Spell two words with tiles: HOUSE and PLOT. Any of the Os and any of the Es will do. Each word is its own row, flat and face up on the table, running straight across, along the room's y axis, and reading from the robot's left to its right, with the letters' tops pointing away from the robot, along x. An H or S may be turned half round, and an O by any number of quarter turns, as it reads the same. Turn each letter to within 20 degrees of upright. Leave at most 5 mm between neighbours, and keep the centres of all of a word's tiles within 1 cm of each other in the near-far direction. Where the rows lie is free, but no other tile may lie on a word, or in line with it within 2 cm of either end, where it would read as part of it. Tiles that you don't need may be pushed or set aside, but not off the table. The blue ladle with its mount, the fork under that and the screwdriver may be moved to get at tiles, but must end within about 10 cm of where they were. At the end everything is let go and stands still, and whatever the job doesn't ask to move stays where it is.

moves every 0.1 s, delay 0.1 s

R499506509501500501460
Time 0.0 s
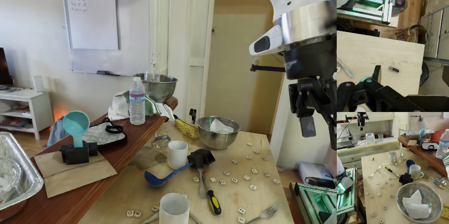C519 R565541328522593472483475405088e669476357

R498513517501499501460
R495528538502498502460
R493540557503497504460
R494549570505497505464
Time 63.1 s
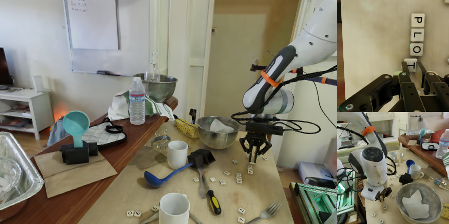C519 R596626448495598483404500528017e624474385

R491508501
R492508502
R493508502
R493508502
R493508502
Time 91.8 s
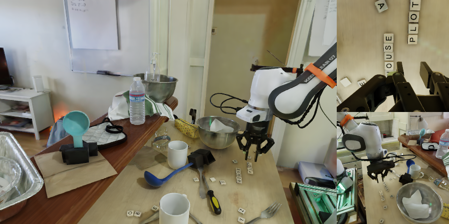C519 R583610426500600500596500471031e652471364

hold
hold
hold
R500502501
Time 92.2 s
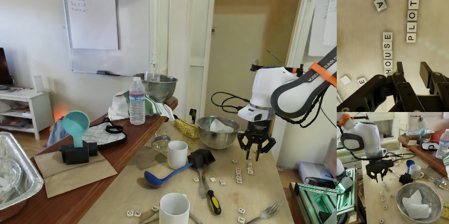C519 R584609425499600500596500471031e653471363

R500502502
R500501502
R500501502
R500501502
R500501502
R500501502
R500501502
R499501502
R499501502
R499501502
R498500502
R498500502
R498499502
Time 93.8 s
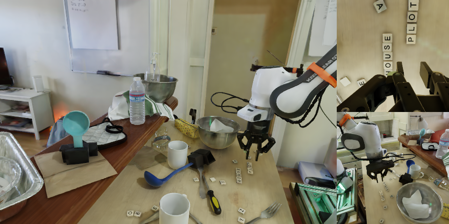C519 R584609426500600500596500471031e653471364

done
